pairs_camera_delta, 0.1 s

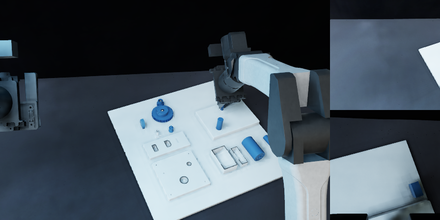R 164 -13 948, -8 17 98, 99 -9 10, 9. L -289 27 649, -5 -4 100, 100 -5 5, 74. Camera 709, 1 -69 -72

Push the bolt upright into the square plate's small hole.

R: position x=+1 y=-21 z=-24 rotation rx=-0.5 ry=+0.2 rz=-0.2 grip=-9 | L: position x=+0 y=+0 z=+0 rotation rx=-0.1 ry=+0.0 rz=+0.0
